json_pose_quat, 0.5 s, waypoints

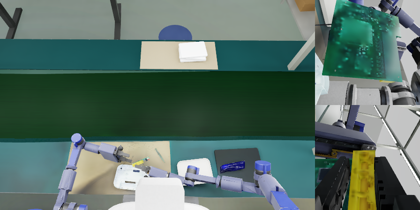R 309 121 148, 26 95 17, -23 -11 97, 16. L 359 175 124, -27 -96 5, 7 4 100, 82. Camera 44 -2 1351, 46 2 -89, 2 -100 -1
{"right": {"position": [0.309, 0.121, 0.148], "rotation": [0.175, 0.021, 0.645, 0.744], "gripper": 0.016}, "left": {"position": [0.359, 0.175, 0.124], "rotation": [0.716, 0.684, -0.073, -0.120], "gripper": 0.082}}

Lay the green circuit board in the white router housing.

{"right": {"rotation": [0.174, 0.021, 0.645, 0.743], "gripper": 0.000}, "left": {"position": [0.343, 0.121, 0.127], "rotation": [0.703, 0.700, -0.087, -0.088]}}
